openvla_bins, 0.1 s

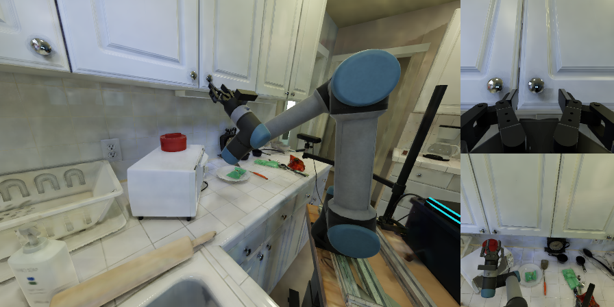R -50 -267 636, -53 -76 37, 72 -18 67, 55. Camera 429, 6 -95 -31

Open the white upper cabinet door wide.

124 123 130 128 129 128 132
